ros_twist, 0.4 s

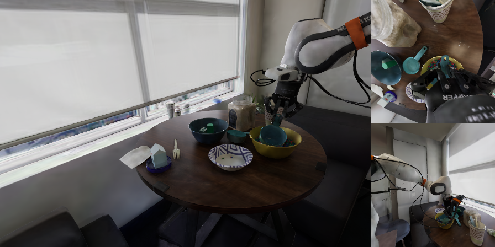R 554 -88 102, 17 1 -99, -93 -33 -16, 21. Camera 296 627 406, 68 -62 -39, -70 -71 -7

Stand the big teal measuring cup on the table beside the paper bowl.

twist: {linear: {x: 0.003, y: 0.004, z: 0.065}, angular: {x: 0.00, y: 0.00, z: 0.00}}
gripper: {position: 0.000}
